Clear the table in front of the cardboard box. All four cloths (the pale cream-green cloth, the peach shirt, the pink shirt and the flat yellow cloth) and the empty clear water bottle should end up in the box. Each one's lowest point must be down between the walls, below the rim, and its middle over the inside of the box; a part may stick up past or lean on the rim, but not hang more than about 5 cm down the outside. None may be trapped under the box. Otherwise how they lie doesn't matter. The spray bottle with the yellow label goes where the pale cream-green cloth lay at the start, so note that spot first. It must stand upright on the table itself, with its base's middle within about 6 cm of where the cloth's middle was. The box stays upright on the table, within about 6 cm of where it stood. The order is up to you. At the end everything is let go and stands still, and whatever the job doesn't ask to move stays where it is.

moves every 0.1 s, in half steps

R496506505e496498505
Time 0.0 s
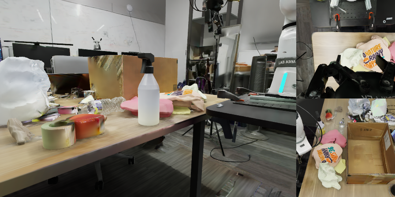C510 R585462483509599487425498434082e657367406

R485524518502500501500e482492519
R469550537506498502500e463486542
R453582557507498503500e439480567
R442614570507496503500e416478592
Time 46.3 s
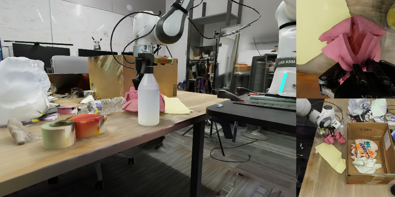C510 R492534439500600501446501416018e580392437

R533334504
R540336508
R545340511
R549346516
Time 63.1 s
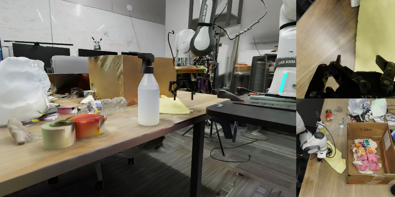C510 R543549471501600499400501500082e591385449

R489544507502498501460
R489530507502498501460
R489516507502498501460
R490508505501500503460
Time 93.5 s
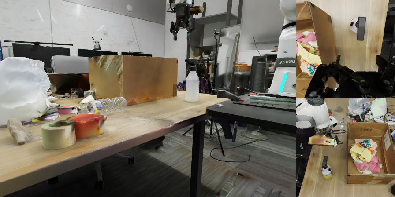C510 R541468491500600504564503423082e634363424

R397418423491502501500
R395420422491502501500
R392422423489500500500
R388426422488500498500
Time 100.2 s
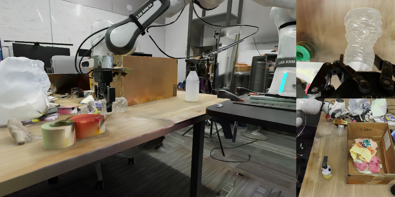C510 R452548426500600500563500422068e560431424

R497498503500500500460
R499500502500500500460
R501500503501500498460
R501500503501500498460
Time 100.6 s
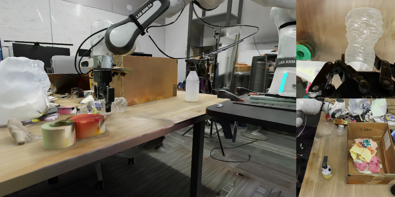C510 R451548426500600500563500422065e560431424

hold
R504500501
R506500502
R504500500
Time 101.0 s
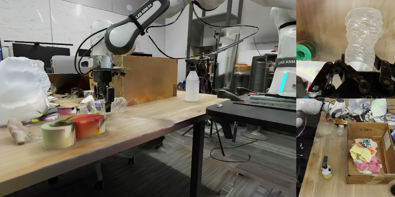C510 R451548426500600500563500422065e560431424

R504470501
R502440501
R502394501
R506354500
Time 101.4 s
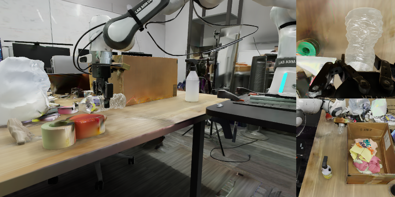C510 R449542426500600500563500422065e560428424

R512330502
R521322506
R528348511501516498490
R533378515499530497490
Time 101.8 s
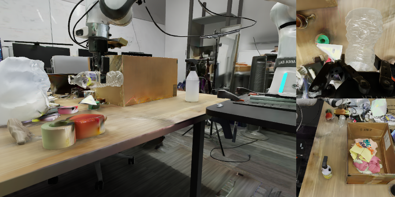C510 R447517427499600500560501420065e564417424

R535406520499544497490
R535420522499550497490
R530424522499554497490
R528420521499554497490
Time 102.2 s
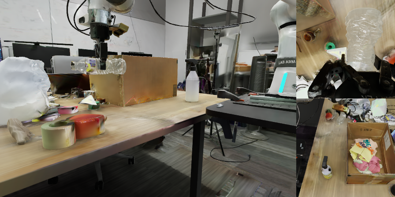C510 R449505432499600501538501407065e567410425

R526418521499556497490
R523414519498556499490
R521414518498556499490
R519414518498556499490
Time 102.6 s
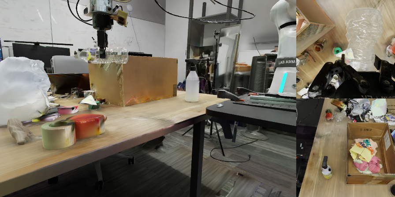C510 R451493437500600501510501401065e569405425

R517414517498556499490
R515416518498556499490
R513416518498556499490
R510416519497554501490
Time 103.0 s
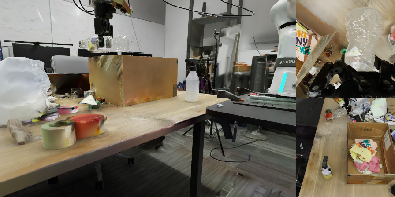C510 R452482441501600501482501402065e571402426

R510426514497548501490
R508434512497542501490
R507456503498528499490
R506474496498516499490
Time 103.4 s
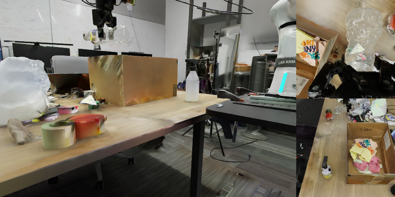C510 R452473445500600501463501407065e571401426

R505488491498508499490
R504494489
R504496491
R503496493
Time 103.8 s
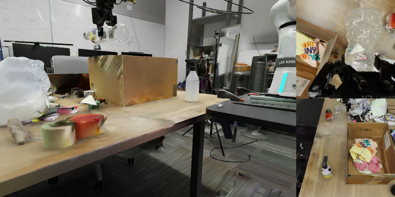C510 R452472444501600500461500408065e571401426

R504496495
R503496497
R504498500
R504498500
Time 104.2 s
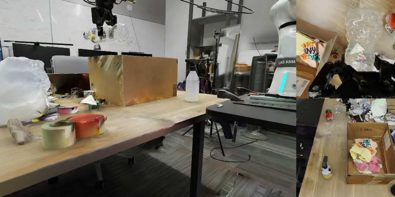C510 R452472443500600500461500408065e571401426

R504498500
R504498500
R504498500
R504500500
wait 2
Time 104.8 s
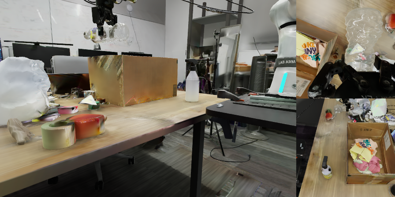C510 R453472444501600500460500408065e572401426

hold
hold
hold
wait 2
R500500530500504504490
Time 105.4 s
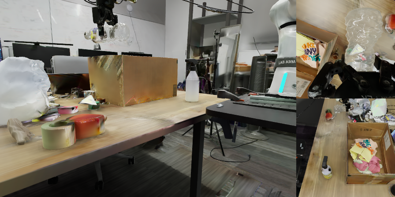C510 R453472444501600500460500408065e572400426

R502500558502510505490
R504500585502514507490
R505500600501516509490
R506500603500518511490
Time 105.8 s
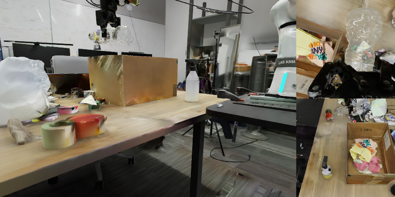C510 R454472455498600501455501411065e573399428

R504500576501512509490
R503500572501512509490
R502500574501512509490
R503500584501514509490
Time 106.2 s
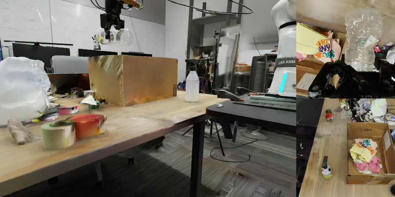C510 R455472466495600502450500414065e574397431

R501502571500512506490
R502502575499512508490
R500500579501512509490
R499500589503514510490
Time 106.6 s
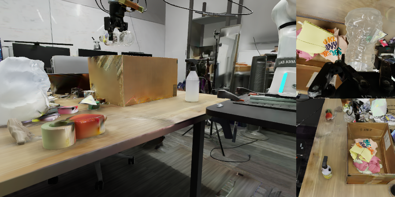C510 R457472479493600503443499418065e575397435

R499502572502510507490
R498506574501512509490
R494512579501514509490
R494516590503516510490
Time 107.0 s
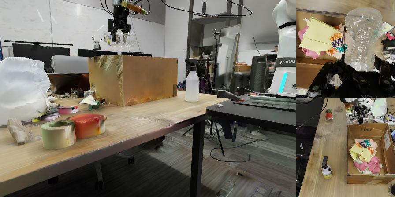C510 R459472490490599504438497422065e576397439

R492516574503512510490
R488534572504512508490
R487552570504512508490
R485566575504514508490
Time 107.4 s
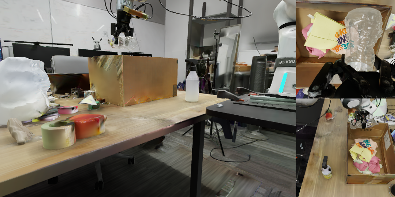C510 R460475501487599506433496426065e576399442

R484558560502510507490
R484568549502506505490
R482578538
R479590533
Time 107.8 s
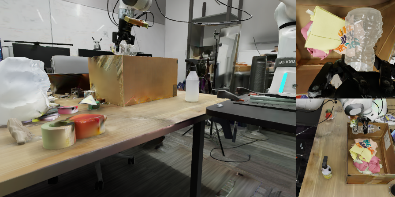C510 R460483507486599507430495429065e574402445

R479576526
R479582522
R478586518
R477594515
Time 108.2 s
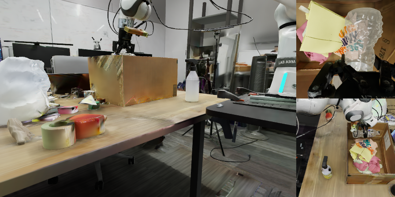C510 R460496509486599508429496430065e572408446

R479578511
R481584512
R481588512
R478596513500496504490
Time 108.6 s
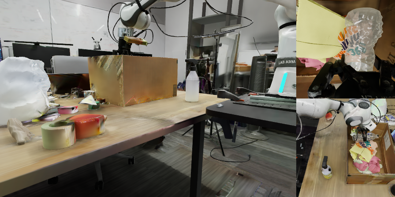C510 R459508509487599508429496430065e569413447

R480580514
R478582513500496504490
R476584512499496504490
R476582512499494504490
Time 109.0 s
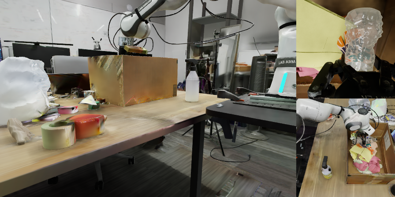C510 R460519510487599508429496430065e567418448

R475580514500494504490
R475556514500494506518
R474534512500496506518
R478516509500496504518
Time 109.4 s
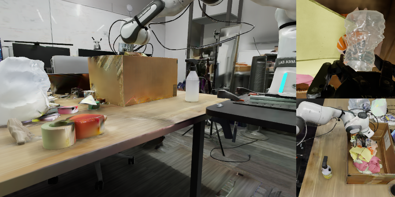C510 R459526510487599508429496430074e566423448

R479510509499496504511
R479502509499496504500
R482496508
R485476507
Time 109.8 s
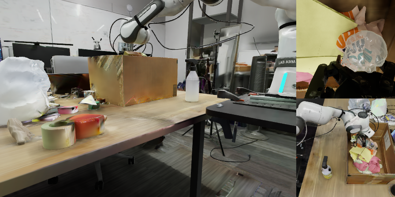C510 R458525511486599508429496430081e566422449

R487456506
R494420500
R501390496
R512370490
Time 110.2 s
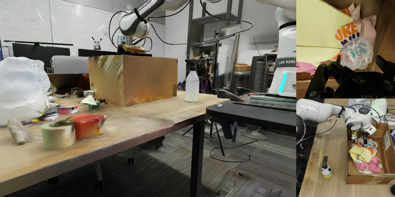C510 R456513511483598508429494430081e568418448

R523362485
R534366478500496496500
R540370472500496494500
R543374471502494494500
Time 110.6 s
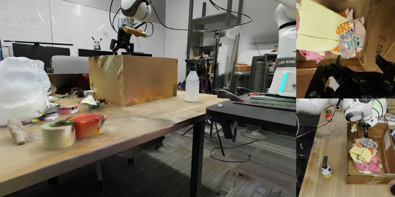C510 R457491508482598507429491430081e573406446

R545376472503494493500
R546376474503496493500
R545376476503496493500
R541394481505498493500
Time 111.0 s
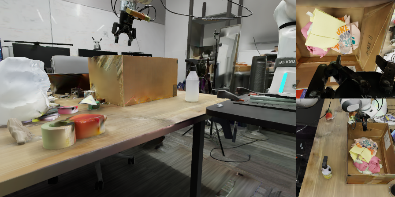C510 R461471504482598505430491429081e579395442

R535410485505498493500
R526450493505500493500
R517480500505500493500
R513500505507500494500
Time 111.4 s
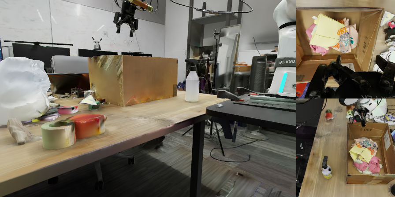C510 R464462502482598505431490429081e582390441

R510508508507500492500
R508506507507500494500
R504502508507500494500
R502500507506502496500
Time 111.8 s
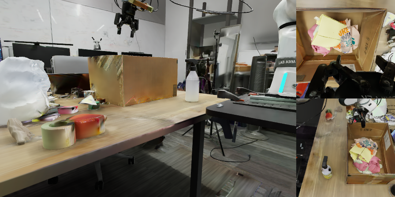C510 R465463502484598506431493428081e582390441

R500500504
hold
hold
hold
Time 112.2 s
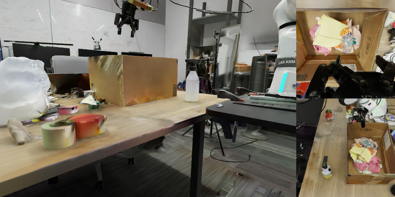C510 R466462502485599508430495429081e582390440

R497500503
R497500503
R496500500
R496500500
R496500500
R496502500
R497502501
R497502501
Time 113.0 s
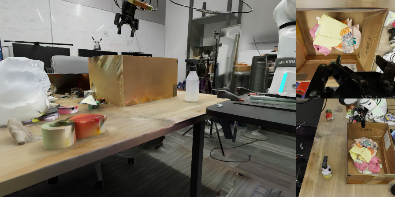C510 R465462502485599508430495429081e582391441

hold
hold
hold
hold
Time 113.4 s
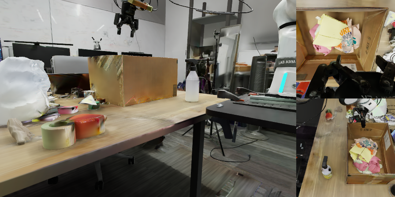C510 R465462502485599508430495429081e582391441

hold
hold
hold
hold
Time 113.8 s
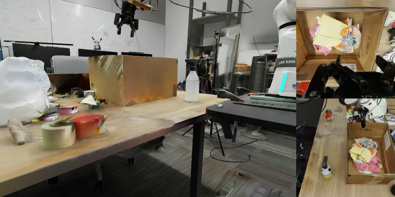C510 R465462502485599508430495429081e582391441

hold
hold
hold
hold
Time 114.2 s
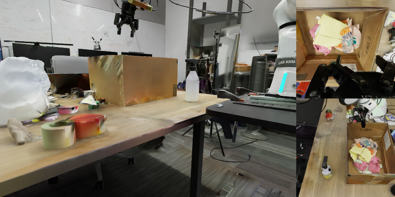C510 R465462502485599508430495429081e582391441

hold
hold
hold
hold
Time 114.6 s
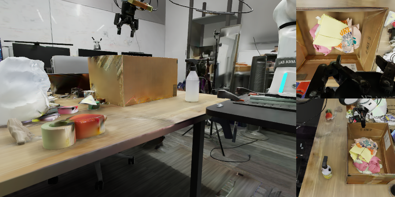C510 R465462502485599508430495429081e582391441

done
